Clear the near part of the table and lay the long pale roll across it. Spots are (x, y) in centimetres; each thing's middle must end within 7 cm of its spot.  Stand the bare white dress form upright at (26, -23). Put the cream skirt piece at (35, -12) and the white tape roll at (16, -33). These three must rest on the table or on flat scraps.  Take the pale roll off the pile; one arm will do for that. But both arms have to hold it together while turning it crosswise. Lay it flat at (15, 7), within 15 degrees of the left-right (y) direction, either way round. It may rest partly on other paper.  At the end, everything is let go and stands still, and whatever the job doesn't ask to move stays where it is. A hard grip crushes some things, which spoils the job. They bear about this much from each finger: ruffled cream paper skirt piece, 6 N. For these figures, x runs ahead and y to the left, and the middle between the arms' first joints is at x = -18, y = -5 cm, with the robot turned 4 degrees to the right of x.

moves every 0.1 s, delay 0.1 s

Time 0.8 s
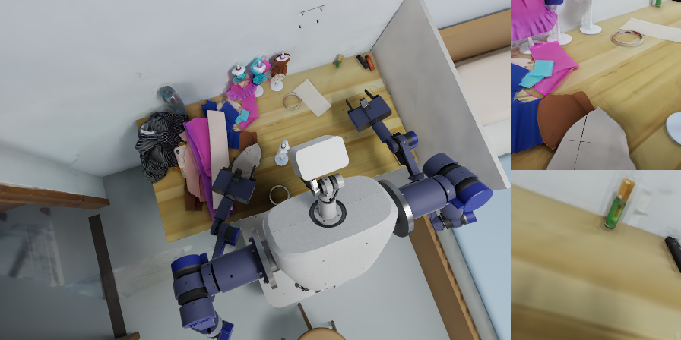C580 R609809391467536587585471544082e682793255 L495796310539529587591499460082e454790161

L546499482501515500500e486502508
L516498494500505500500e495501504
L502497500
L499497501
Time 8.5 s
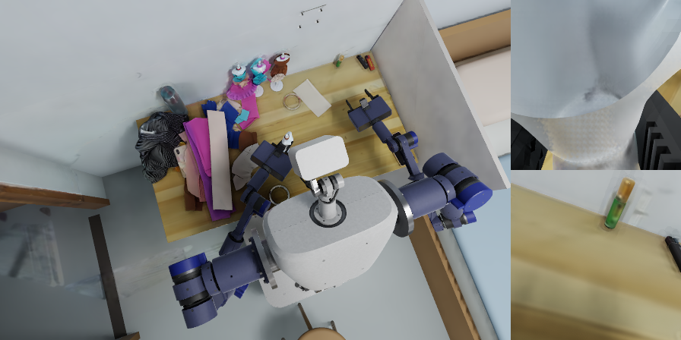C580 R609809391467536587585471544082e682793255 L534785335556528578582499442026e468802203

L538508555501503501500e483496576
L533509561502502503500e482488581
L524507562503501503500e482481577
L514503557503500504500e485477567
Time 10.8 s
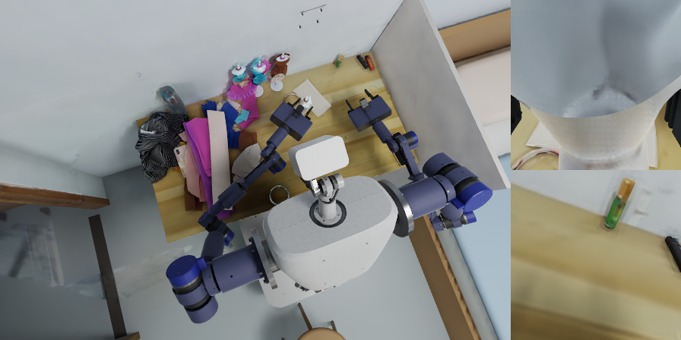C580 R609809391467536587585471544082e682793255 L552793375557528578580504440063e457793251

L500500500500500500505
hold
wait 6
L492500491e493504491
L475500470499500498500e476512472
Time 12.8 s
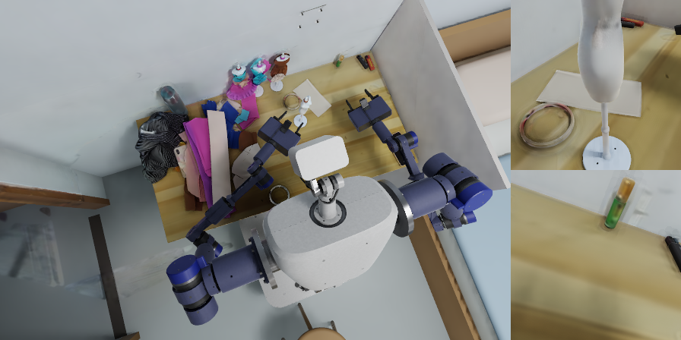C580 R609809391467536587585471544082e682793255 L540794358557529577580501440076e444797237

L505502478501509507500e474492508
L505506467501514510500e463487510
L502515455500517512500e453481512
L496523445499519514500e447476511
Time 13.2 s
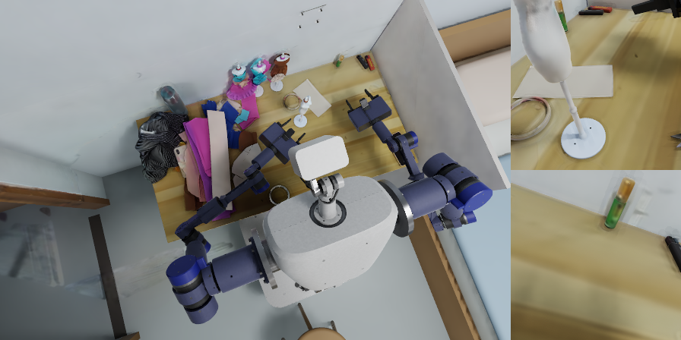C580 R609809391467536587585471544082e682793255 L543795346566535567568510427076e432793240

L488531435497521516500e445471509
L480537427494521517500e444466507
L470539423492520517500e446463504
L464537421490519515500e451462499
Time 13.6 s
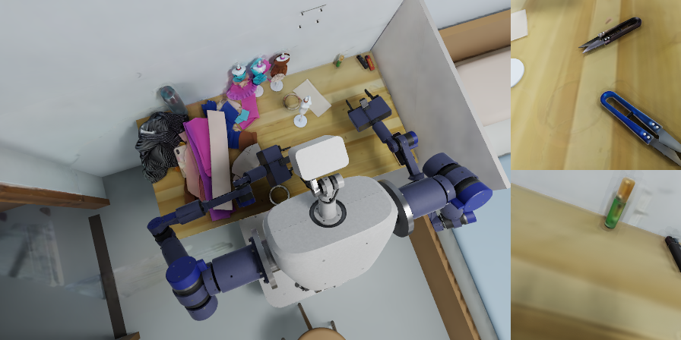C580 R609809391467536587585471544082e682793255 L538809316573555541538517409076e409780243

L460530423489517513500e456463496
L460523430489514511500e463466493
L466516441490512508500e471472493
L474509456492508505500e479479493
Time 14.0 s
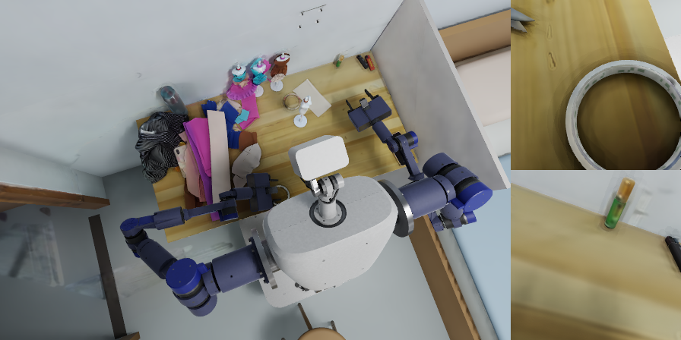C580 R609809391467536587585471544082e682793255 L523821283569572512511506401076e392766242

L483505475495504503500e488487495
L494501492e496495498
hold
hold
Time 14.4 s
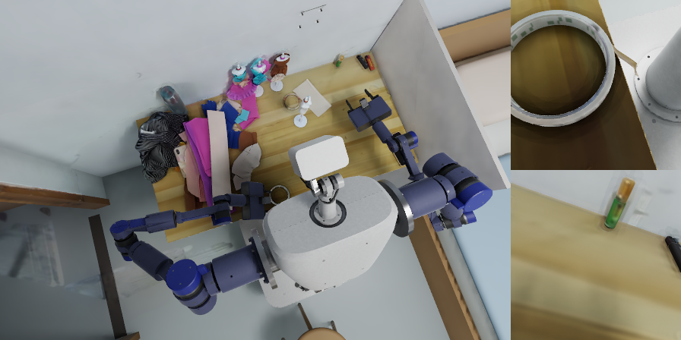C580 R609809391467536587585471544082e682793255 L517823274566575503506500400076e388761240

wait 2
L511509498500504500500e509506510
L532527493500512500500e527514531
L536529492500513500500e531513535
L519513496500506500500e516506518
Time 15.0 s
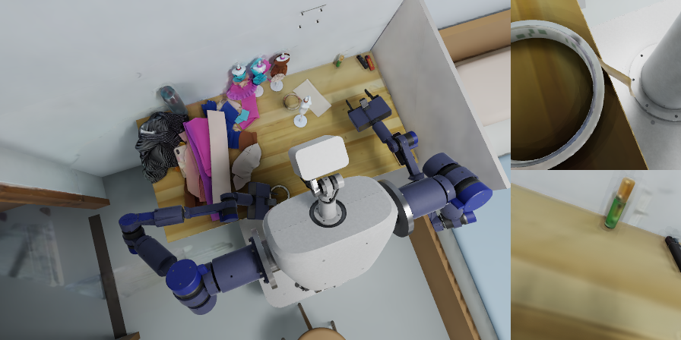C580 R609809391467536587585471544082e682793255 L525829271566575496494499400076e393764246

L504501499
hold
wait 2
L499501500500503500495
L498502501500506500495
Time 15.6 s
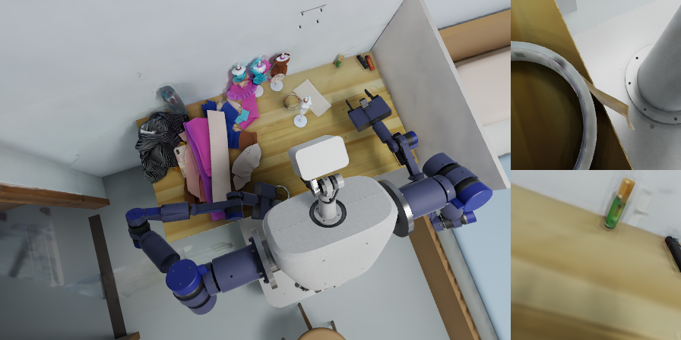C580 R609809391467536587585471544082e682793255 L528831271566575493490500400075e397765251

L497501502500506500491
L497501502500506500491
L497501501500505500491
L497501501500505500491
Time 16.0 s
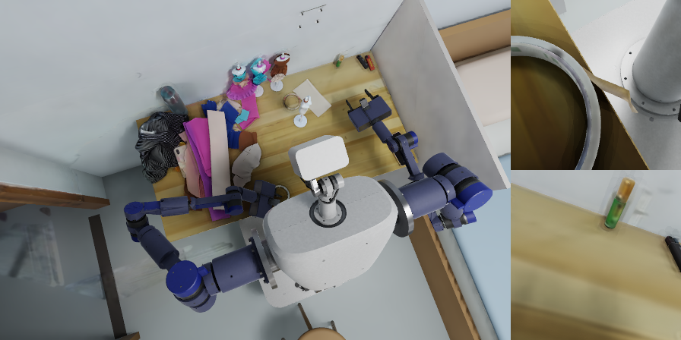C580 R609809391467536587585471544082e682793255 L527832271565575487481500402064e397760256

L497502502500506500491
L497502502500506500491
L497501502500506500491
L498500501500504500491
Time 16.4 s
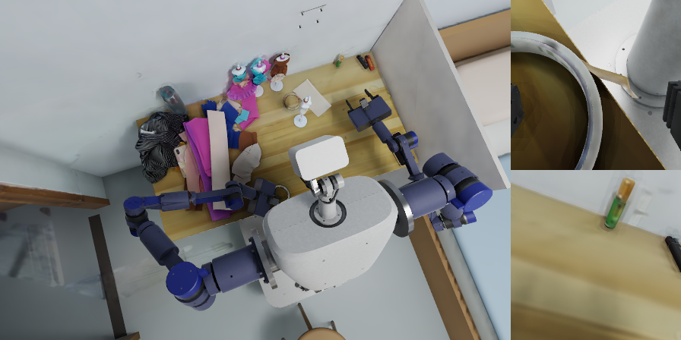C580 R609809391467536587585471544082e682793255 L526833272564575482472500404052e397757260

L499502501500502500491
L499503500500501500491
L500503500500500500491
L500503500500500500491
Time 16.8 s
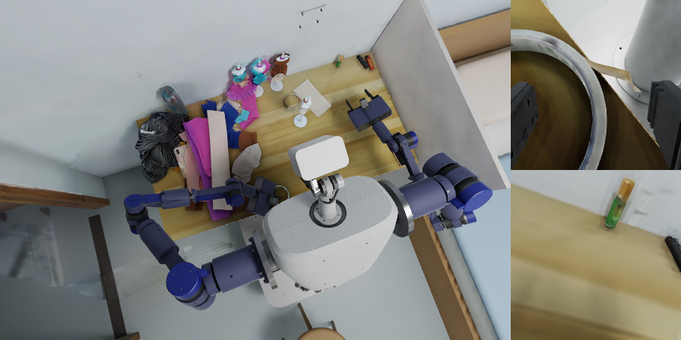C580 R609809391467536587585471544082e682793255 L525833272564574480469500405040e398756262

L500503500500500500491
L500503500500500500494
L500504500
L500504500
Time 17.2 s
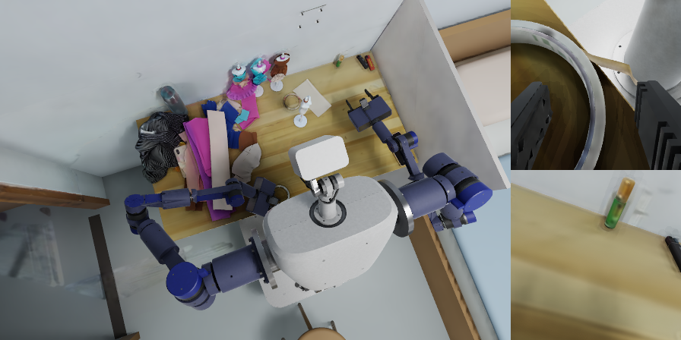C580 R609809391467536587585471544082e682793255 L525835272563575480469500405032e398757262

L500503500
L500503500
L500503500
L500503500
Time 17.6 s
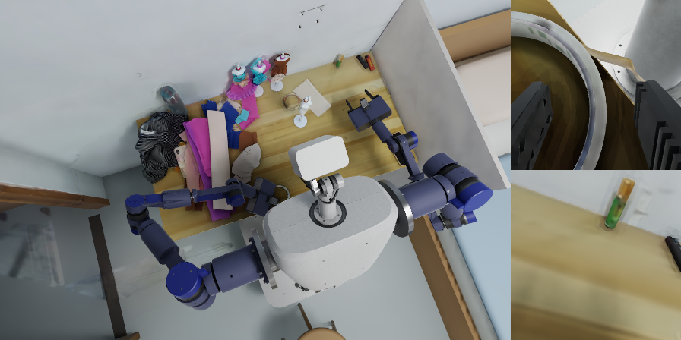C580 R609809391467536587585471544082e682793255 L525836272563575480469500405031e398757262

L500503500
L500503500
L500500500
L500500500
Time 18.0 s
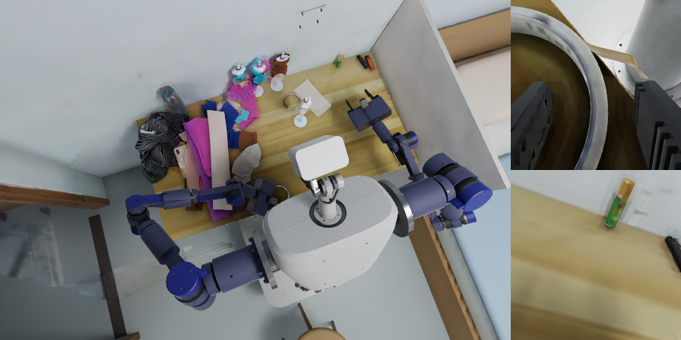C580 R609809391467536587585471544082e682793255 L525837272563575480469500405030e398757262

L500499500
L498498500
hold
L500499500500500500493
L500499500500500500493
L500492502500500500486
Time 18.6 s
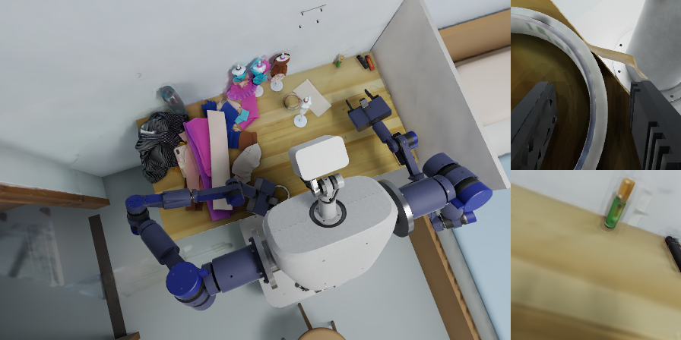C580 R609809391467536587585471544082e682793255 L525837272564574480469500405026e398757262

L500485504500500500486
L506476514500500500488
L512468522500500500491
L508480514500500500493
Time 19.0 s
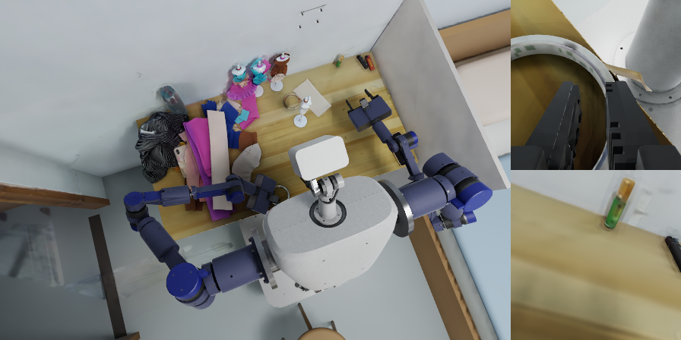C580 R609809391467536587585471544082e682793255 L526829276563574479469500405007e398754264

L502495504
hold
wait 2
L498505496500500500532
L496508492500500500532
